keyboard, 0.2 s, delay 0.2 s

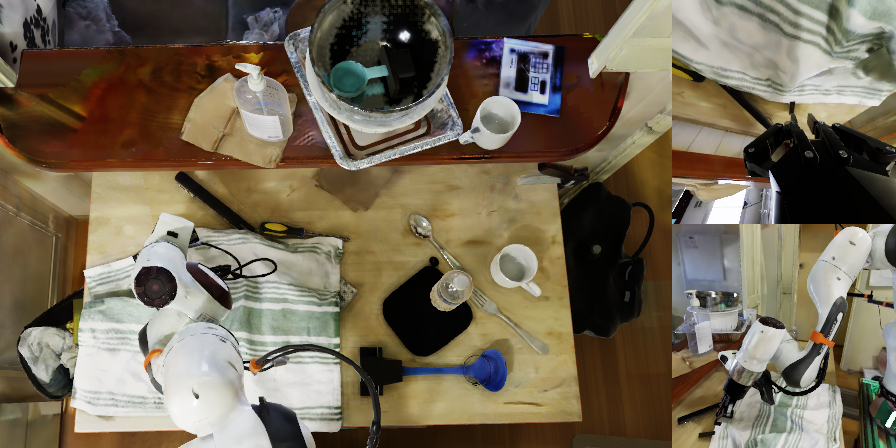R -355 1360 306, -18 89 42, -91 2 -42, 26. Camera 1445, 0 97 24, 100 0 0

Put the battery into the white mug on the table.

> w1 x1
